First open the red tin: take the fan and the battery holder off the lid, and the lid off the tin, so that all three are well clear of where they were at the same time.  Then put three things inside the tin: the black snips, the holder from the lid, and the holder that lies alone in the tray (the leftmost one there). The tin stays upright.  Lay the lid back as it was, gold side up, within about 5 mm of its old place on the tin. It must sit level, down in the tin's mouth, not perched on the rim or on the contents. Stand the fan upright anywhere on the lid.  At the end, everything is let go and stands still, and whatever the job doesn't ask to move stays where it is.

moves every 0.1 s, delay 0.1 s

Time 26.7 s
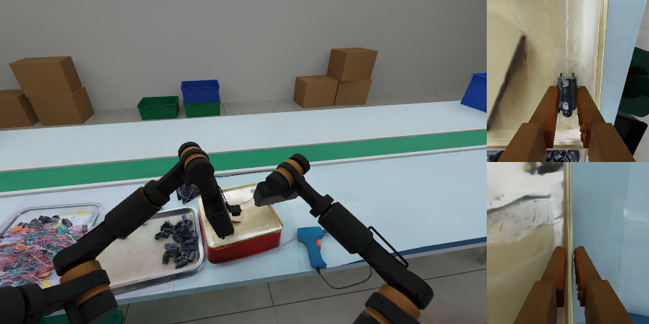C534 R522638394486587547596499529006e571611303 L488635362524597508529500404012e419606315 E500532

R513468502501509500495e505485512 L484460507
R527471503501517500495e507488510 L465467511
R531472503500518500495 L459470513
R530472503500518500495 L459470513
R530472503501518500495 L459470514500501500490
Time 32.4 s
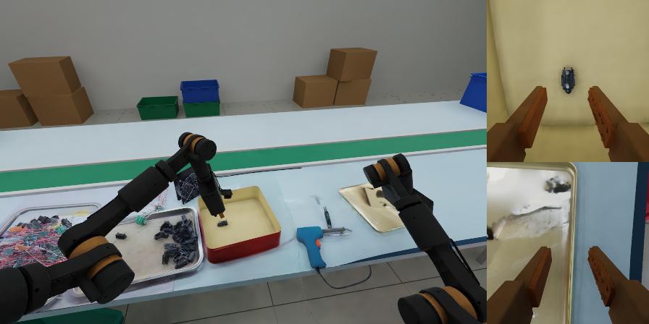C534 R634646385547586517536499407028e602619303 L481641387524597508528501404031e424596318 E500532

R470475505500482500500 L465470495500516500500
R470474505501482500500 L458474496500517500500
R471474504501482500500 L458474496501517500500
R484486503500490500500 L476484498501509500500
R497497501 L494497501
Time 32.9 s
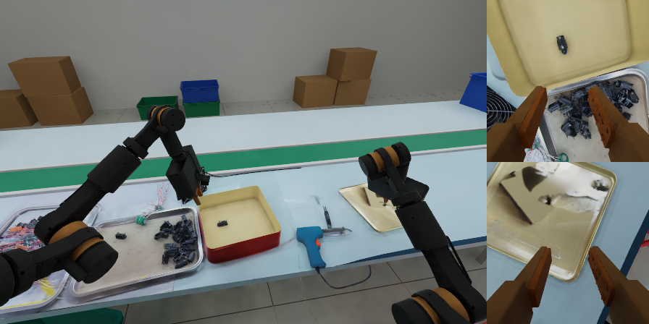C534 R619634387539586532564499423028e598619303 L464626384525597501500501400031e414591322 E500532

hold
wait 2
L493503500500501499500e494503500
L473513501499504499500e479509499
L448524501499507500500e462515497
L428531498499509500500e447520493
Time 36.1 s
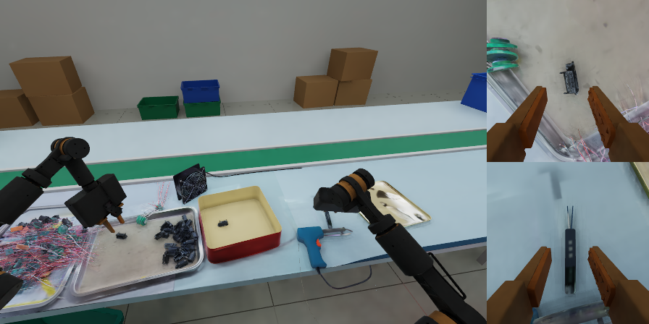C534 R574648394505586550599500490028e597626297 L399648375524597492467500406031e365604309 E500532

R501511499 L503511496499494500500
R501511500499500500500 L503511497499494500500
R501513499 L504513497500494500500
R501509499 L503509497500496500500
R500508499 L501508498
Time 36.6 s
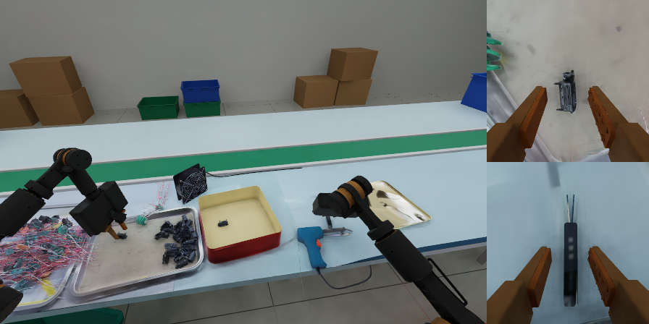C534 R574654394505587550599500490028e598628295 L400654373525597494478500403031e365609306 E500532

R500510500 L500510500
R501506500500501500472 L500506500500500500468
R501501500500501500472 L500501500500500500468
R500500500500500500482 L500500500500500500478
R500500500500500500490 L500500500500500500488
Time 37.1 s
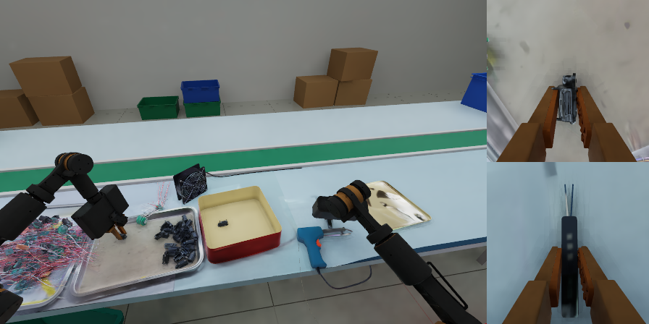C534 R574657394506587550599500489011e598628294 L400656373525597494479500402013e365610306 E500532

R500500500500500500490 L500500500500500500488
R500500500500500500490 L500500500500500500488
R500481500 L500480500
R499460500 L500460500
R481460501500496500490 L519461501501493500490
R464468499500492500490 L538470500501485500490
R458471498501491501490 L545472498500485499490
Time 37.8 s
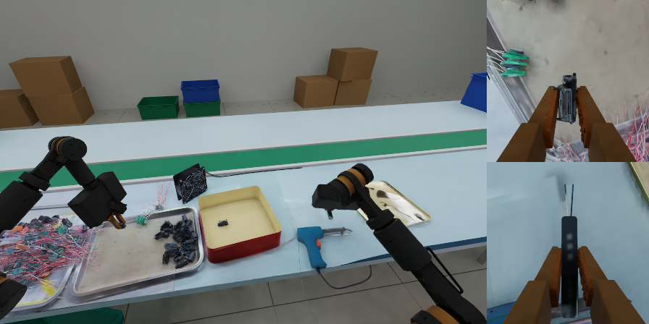C534 R570644393504587549600499492011e595623299 L406642373525597497488500401013e368607309 E500532

R459471498501492501490 L544472498500485499490
R459471498500492500490 L544472498501485500490
R458471499500491500490 L545472498501485500490
R458471498500491500490 L545472498500485499490
R459470498501492500490 L545471498500485499490
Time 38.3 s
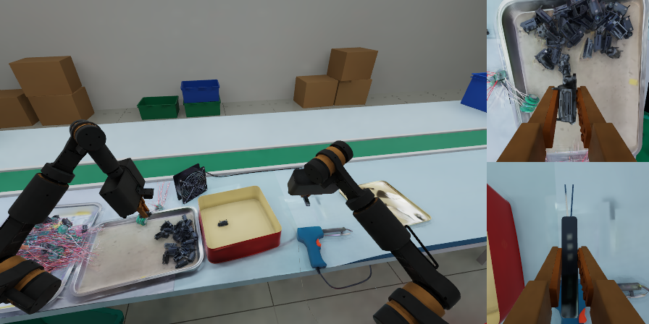C534 R547628392495587549600500509011e584614305 L430628371526597505519500402013e383607314 E500532

R477483499501495500490 L525483499500492500490
R495496500 L507496500
hold
hold
hold
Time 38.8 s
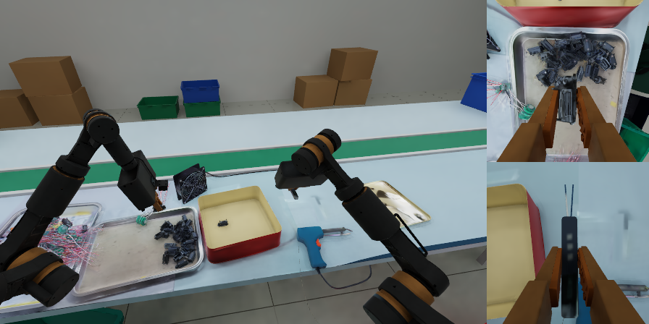C534 R538622392492586550599500515011e579609308 L439622370525597507528500404013e393605317 E500532

L511504503e506500501
L539516509499500499490e522499503
L568528514498500498490e540498504
L585535513e552495503
L586535508500501501490e554492501
L572529503501501502490e547491499
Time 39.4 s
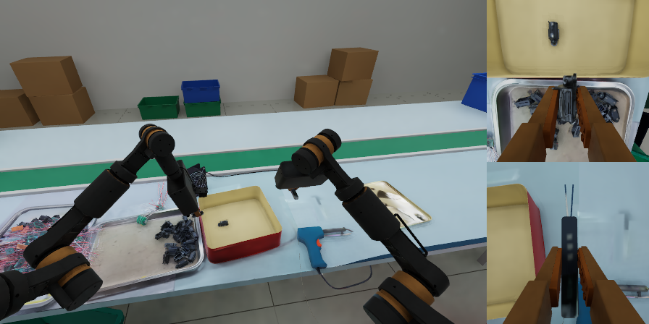C534 R538622392492586550599500515011e579609307 L469635376527596506529498404013e408604318 E500532

L545517500501501501490e530494498
L516506499e511498499
L503500500
hold
hold
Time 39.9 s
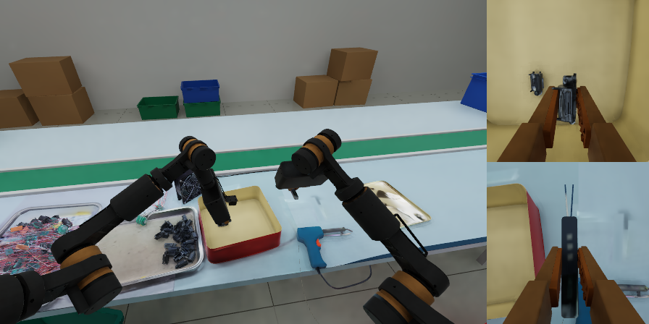C534 R538622392492586550599500515011e579609307 L485641376525596507528500404013e420601317 E500532

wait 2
L500507500
L500512500
L499513499
L499514499501500501490
L500514500
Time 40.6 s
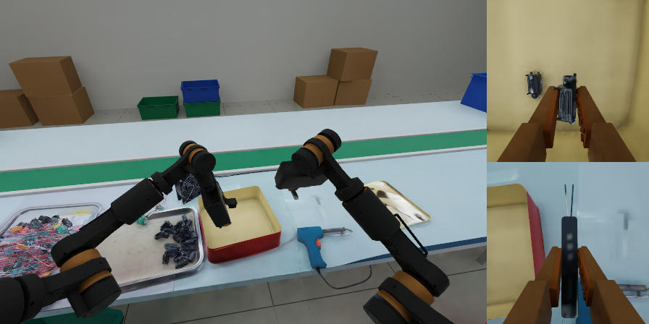C534 R538622392492586550599500515011e579609307 L485645377526596507528500404013e420603316 E500532

L500512499
L499512499
L500514500
L500510500
L500509500
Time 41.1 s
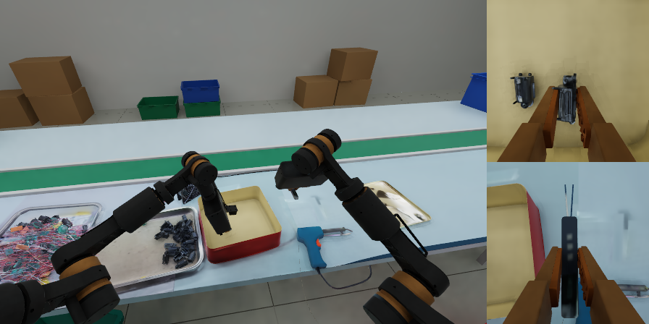C534 R538622392492586550599500515011e579609307 L485652377525596508528501404013e419606315 E500532

L500511500
L499506499500500500520
L500501500500500500520
L500500500500500500514
hold
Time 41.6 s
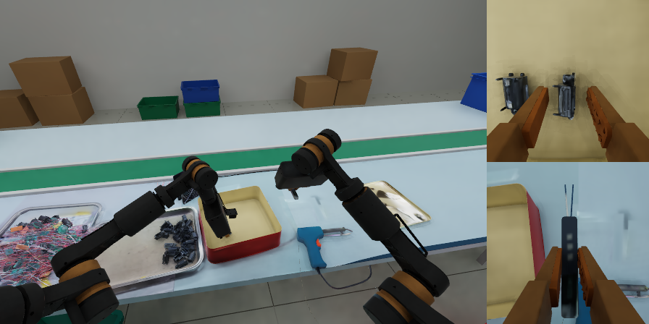C534 R538622392492586550599500515011e579609307 L485655377525596508528500404030e419607314 E500532

hold
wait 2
L500481500
L500463500
L501456502
L501456501
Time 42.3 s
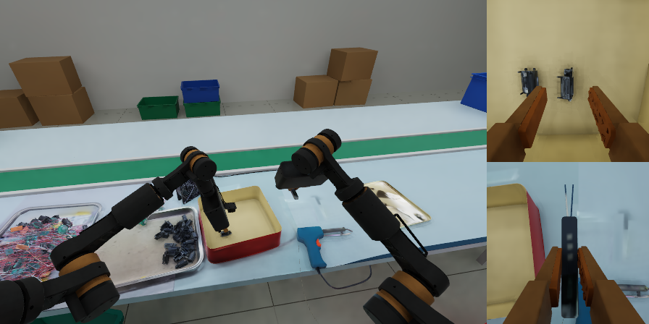C534 R538622392492586550599500515011e579609307 L484646376524597508528501404032e418604316 E500532

L485462511503493496540
L469468521505487492540
L462471523505485491530
L462471523506484491519
L462471523506485492507
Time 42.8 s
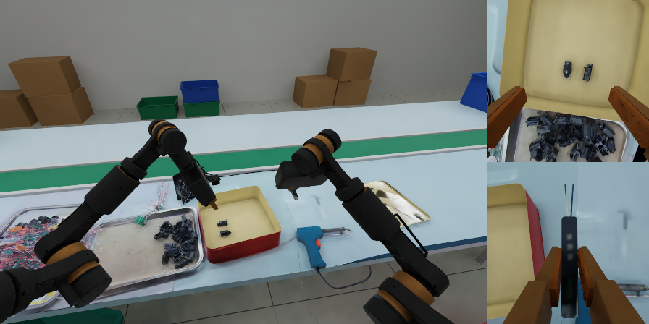C534 R538622392492586550599500515011e579609307 L473626385533592520546503411068e411602318 E500532

L462471522506485492500
L463470522506485491500
L463471523505485491500
L478484513503492495500
L495496502
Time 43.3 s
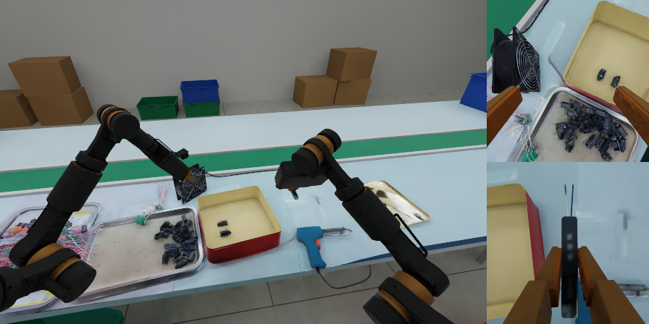C534 R538622392492586550599500515011e579609307 L454611397539584538569502427071e400603318 E500532

hold
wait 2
R489508500500501500490e491501497
R462527498499502500490e472504488
R432546491e452506477
R418553482e444506468
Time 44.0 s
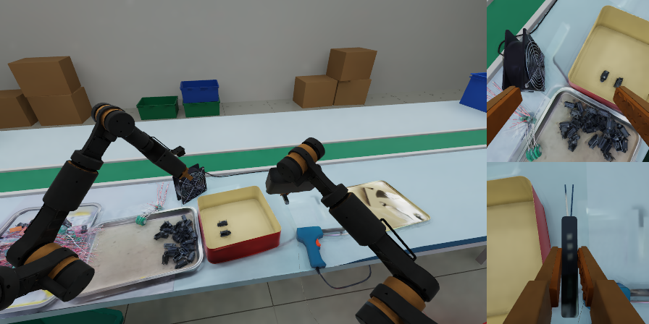C534 R528630392494587550599500513011e572610304 L452610397539583539569502428071e399603318 E500532

R423547475500498500490e450503468
R448530479e468501477
R479511489e488500491
R496501497
hold
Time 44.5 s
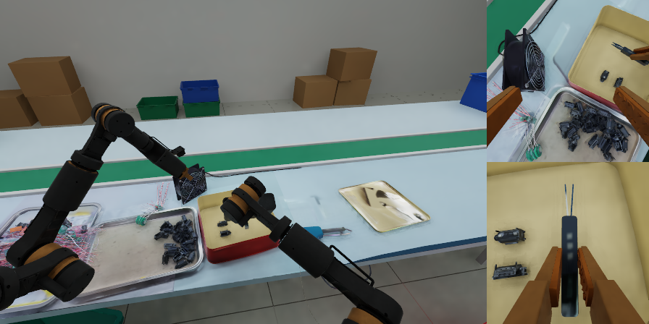C534 R500647384493587550599500515011e553611293 L452610397539583539569502428071e399603318 E500532

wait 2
R500506500
R500512501
R500511500
R500511499500499500490
R500513500
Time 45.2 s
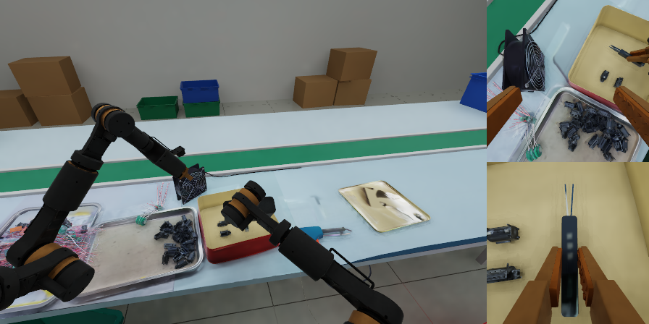C534 R500650384492587550599500515011e554612293 L452610397539583539569502428071e399603318 E500532

R500509500
R500508500
R500510500
R501506499500500500518
R500502500500500500518
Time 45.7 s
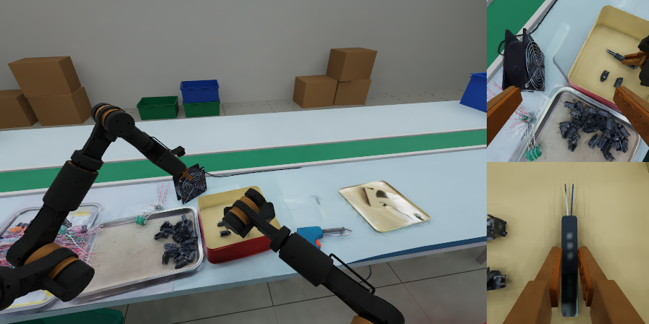C534 R501656385492587549599500516013e554613291 L452610397539583539569502428071e399603318 E500532

R500501500500500500512
hold
hold
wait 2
R500481500
R500462500
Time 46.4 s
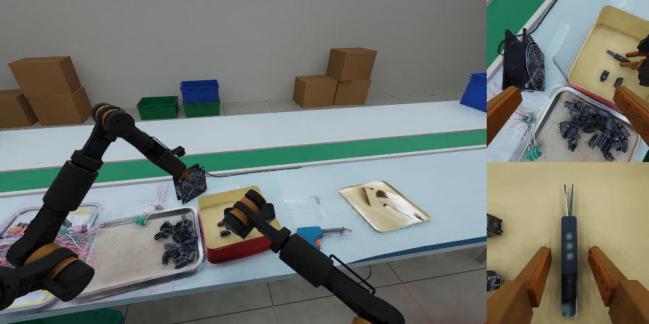C534 R501655384493587549599500515028e554613292 L452610397539583539569502428071e399603318 E500532

R499456501
R499457501
R519463501501508500500
R538469501501516500500
R543471502500518500500
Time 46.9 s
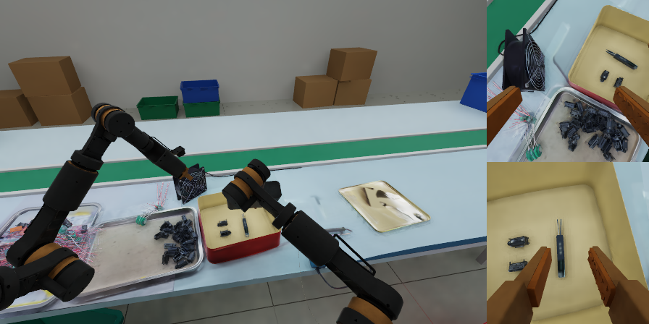C534 R507634384497586550600499507028e554607297 L452610397539583539569502428071e399603318 E500532

R544471502500518500500
R544471501501518500500
R544472502501518500500
R524484502500510500500
R504496501
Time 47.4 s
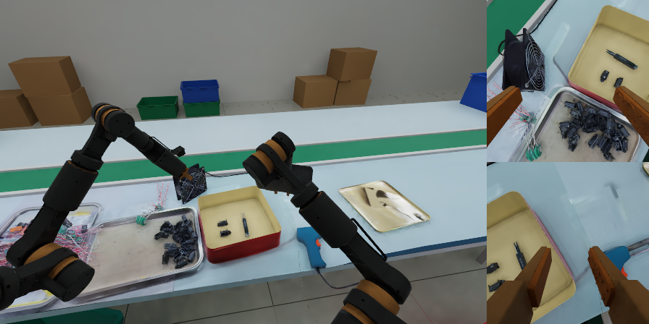C534 R530619385514586549596499473028e559605302 L452610397539583539569502428071e399603318 E500532

hold
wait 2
R523508509499506501500e510505503
R585530527498523503500e534515510
R657553535498542503500e561525513
R607535518498528501500e541516507
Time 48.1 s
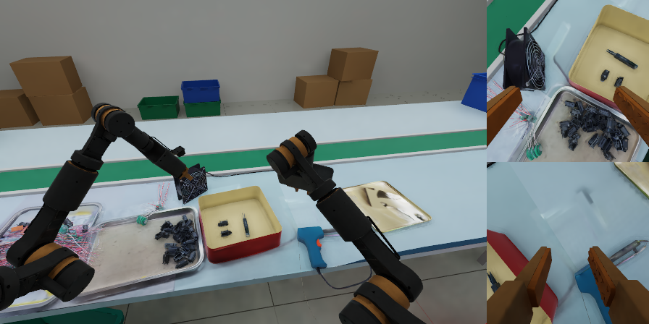C534 R556627392523587543586502449028e568607304 L452610397539583539569502428071e400603318 E500532

R625537503498532499500e548516504
R687550491500548498500e572522501
R618532486499529499500e547515498
R590521478500522498500e536510495
R589519477501522498500e535509495
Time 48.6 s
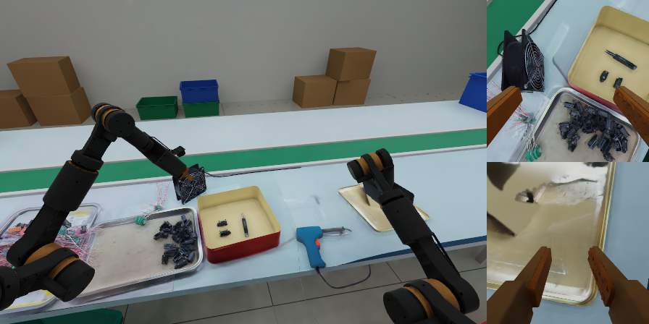C534 R626647390545587520540501408028e595616305 L452610397539583539569501428071e400603318 E500532

R544510486499510499500e518504497
R506501498
hold
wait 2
R494507500e496503498
R484519499e488508494
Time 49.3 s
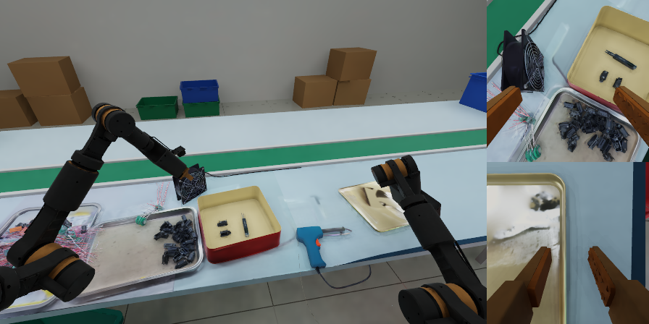C534 R643650385549586513526500404028e602619304 L453610397539583539569501428071e400603318 E500532

R483522499e487508493
R491511499e494504497
R497502500
hold
hold
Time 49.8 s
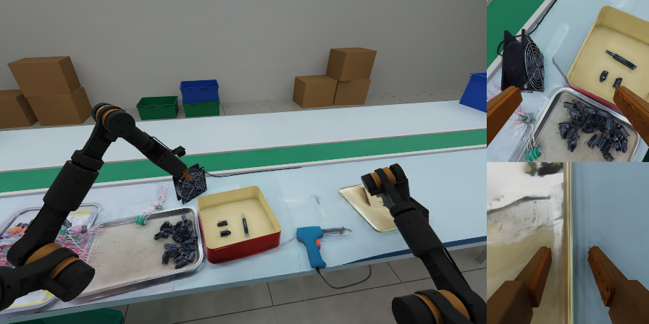C534 R638657385549586513527500404028e599621302 L453610397539583539569501428071e400603318 E500532

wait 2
R500500500500500500472
R500500500500500500472
R500500500500500500482
R500500500500500500493
R500500500500500500495
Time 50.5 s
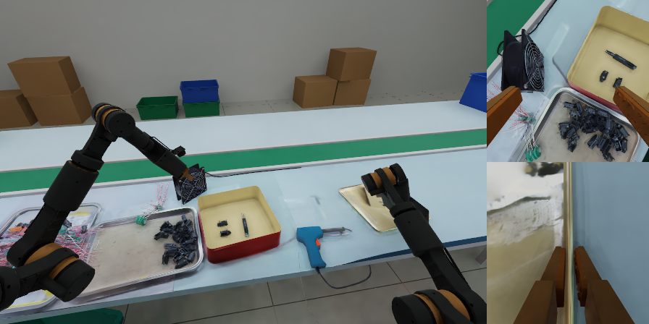C534 R638657385549586513527500404006e599621302 L453610397539583539569501428071e400603318 E500532

R500500500500499500495
R500500500500499500495
R499485500
R499470501
R483469504501492500495
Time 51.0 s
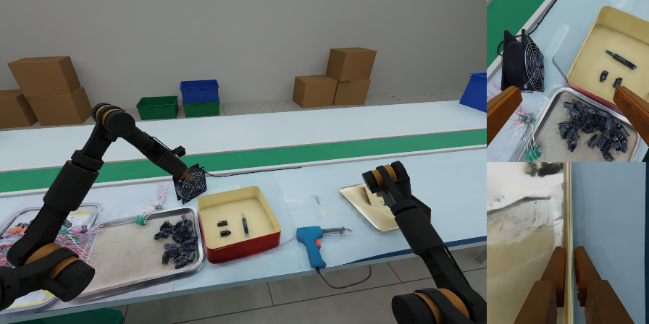C534 R638653384548587513527499404006e598620303 L453610397539583539569501428071e400603318 E500532

R466473504501484500495
R460475504500482500495
R460476503500481500495
R460476503501481501495
R461475504501482500495
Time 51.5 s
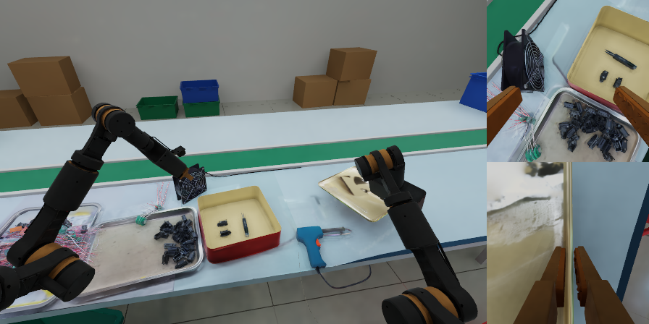C534 R620638386542587527555499416006e592619303 L453610397539583539569501428071e400603318 E500532

R460474504500482500495
R460475503500482500495
R461475504501482500495
R460475504501481500495
R478485502500490500495
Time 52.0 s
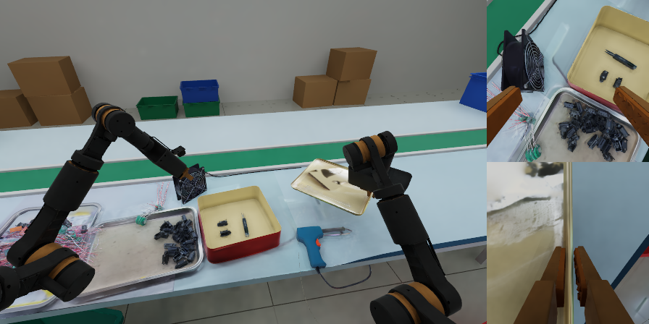C534 R599624388531587540580499440006e586616305 L453610397539583539569501428071e400603318 E500532

R495496500
hold
hold
hold
L500501504e501498501
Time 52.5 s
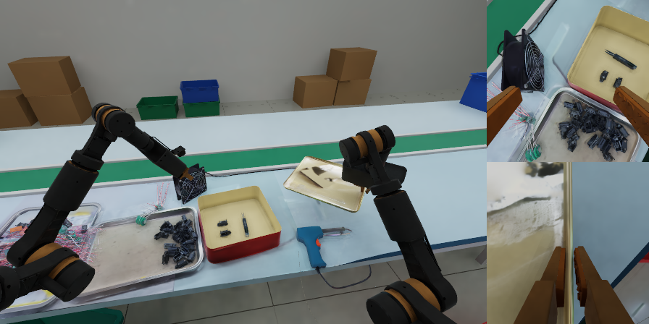C534 R594622389528587541583499445006e584614305 L453610397539583539569501428071e400603318 E500532

L500504515500499499500e502494503
L500508527e503489505
L499511535500498499500e504484507
L497514540500498498500e504482508
L495515540501498498500e505480508
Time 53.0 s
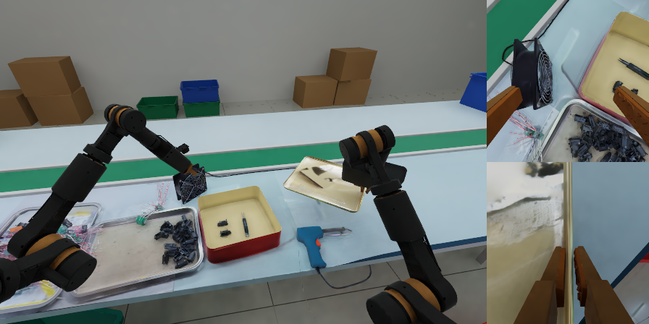C534 R594622389528587541583499445006e584614305 L453615410540582540570501429071e401598320 E500532

L492516536501497499500e504481507
L491516529500497499500e504482506
L492514521e504486504
L495507512501499500500e502492503
L498502504e500499500
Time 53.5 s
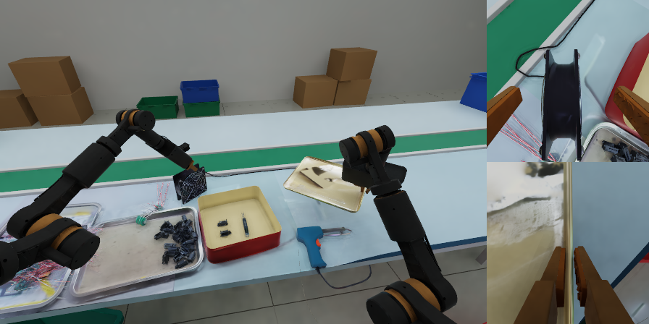C534 R594622389528587541583499445006e584614305 L449623426540581543573500432071e403589324 E500532

hold
hold
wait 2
R485503506500493501495e497500499
R443510518499478501495e487497499
R396519522498463502495e476493498
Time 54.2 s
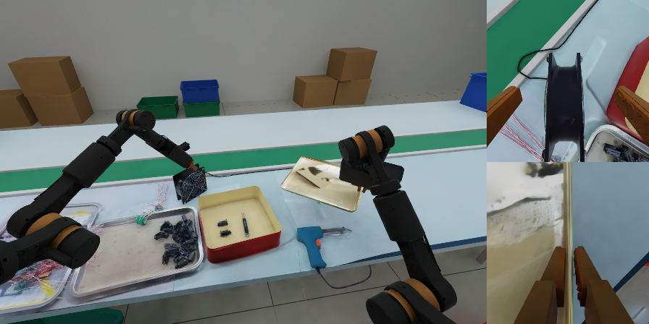C534 R588623391523587544588500453006e582614305 L449622427540581544573500432071e403589324 E500532

R366523513498454504495e470491496
R362523499498455506495e469490495
R383518488499464506495e473490495
R428511487499479504495e483494497
R474504494499493502495e494497499
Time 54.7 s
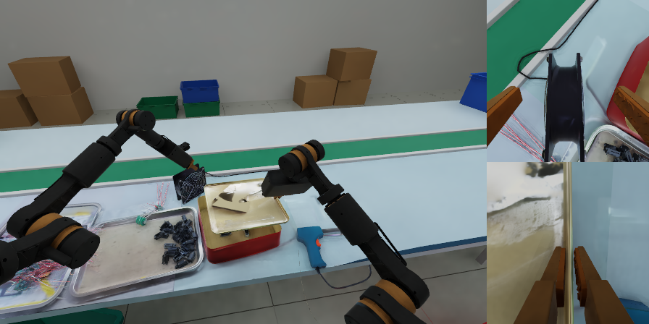C534 R524634394481588543596508526006e569610303 L449622427540581544573500432071e403589324 E500532

R497500499
hold
hold
hold
R500506499 L500503500
R500512499 L500506500
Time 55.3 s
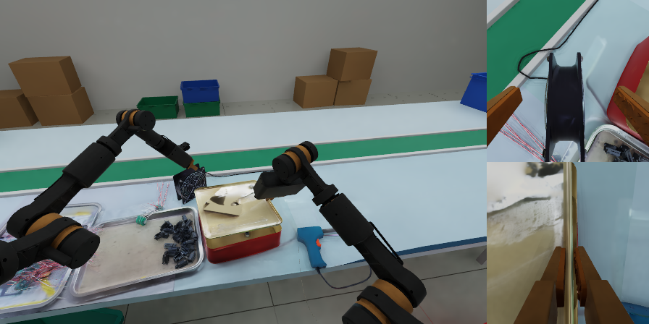C534 R520634393478588542595510529006e567609303 L449622427540581544573500432071e403589324 E500532

R500513499 L500507500
R500511500e511503502 L499507500
R500507501e513501505 L499507500
R503503502 L500506500
R503501504 L500506500
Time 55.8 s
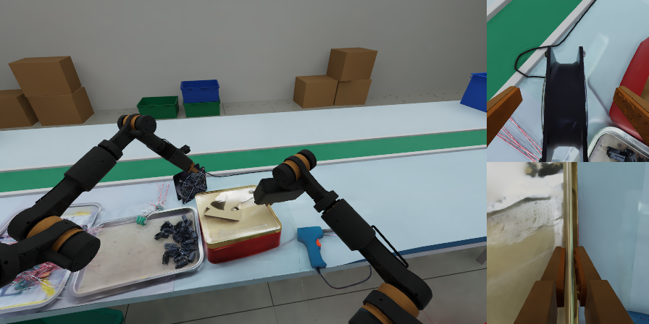C534 R520640393478588542595510529006e571611303 L449626427540581544573500432071e403590323 E500532

R503500506 L499507500
R503500505 L500506500
R502501503501500500495e511500504 L500506500
R502503502504500501495e515506501 L499506501
R504504502505501501495 L499506500
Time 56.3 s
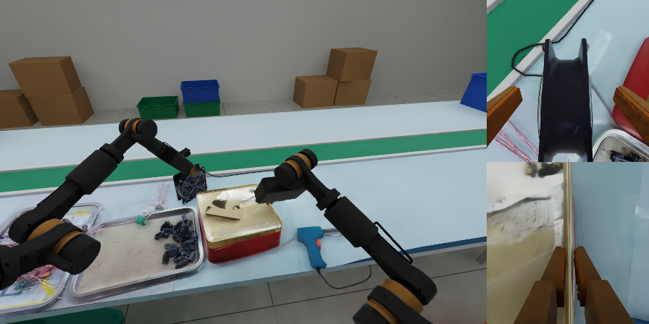C534 R521640396478587544595510529006e573610304 L449629427540581544573500432071e403592323 E500532

R502504500503501499495 L500506500
R501501500502500496495 L500506500
R500501500501500495495 L500505500
R499502500501500495495e502496504 L500505500
R498501498e505498503 L500504500
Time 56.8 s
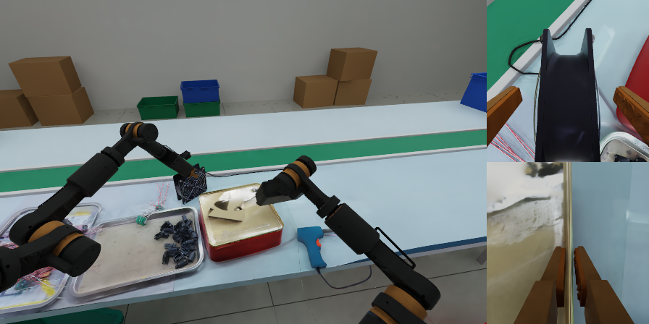C534 R522641396482586548596503529006e575613303 L449632427540581544573500432071e403593322 E500532

R498501496 L500504500
R498501496 L500504500
R498501496 L500504500
R499500498500500500515 L500502500500499500460
R500500499500500499515 L500500499499499500460
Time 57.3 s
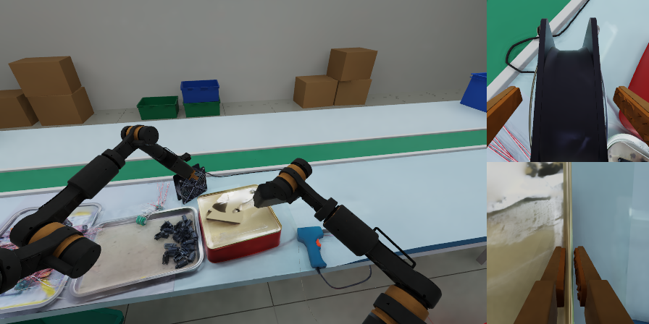C534 R521642395484586549596502528008e576612304 L449634428540581544574500432067e403593322 E500532

R500500500500500500509 L501500499499500500460
L500499500500500500460
L500500500500500500460
L500500500500500500460
L500500500500500500460
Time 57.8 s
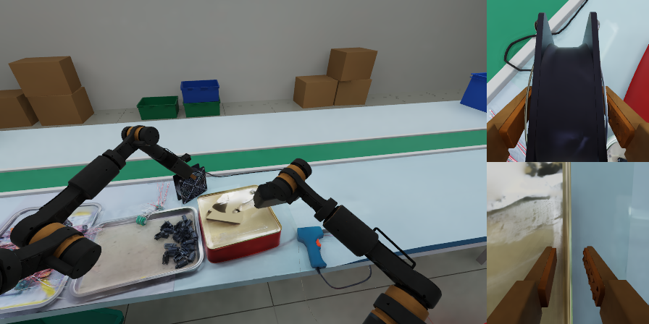C534 R521642394484586549596501529020e576612304 L449634427540581543574500433046e403593322 E500532

R500485500 L500479500
R500470500 L500457500
R518467497501500500540 L501449502
R537470493501500500540 L500449502
R544472493501500500540e533501508 L509458493501508500490
